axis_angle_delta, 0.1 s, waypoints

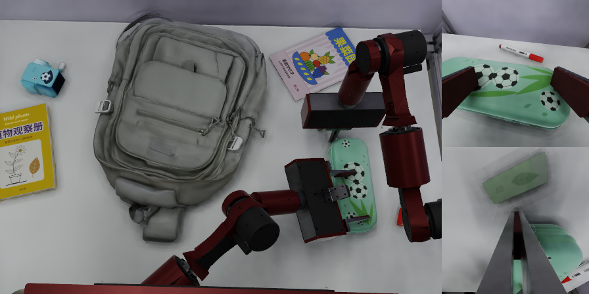R 459 -251 22, -11 -1 -99, 5 -100 0, 0. L 308 -282 58, 20 -87 -45, -97 -23 0, 92. Camera 73 -7 969, 35 1 -94, 3 -100 0

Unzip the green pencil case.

right position: 0.4 -1.3 -0.1; rotation: 0.03 -0.33 -0.94 3.4
left position: -0.3 0.1 -0.5; rotation: 0.83 0.35 -0.44 2.5; gripper: 9.2
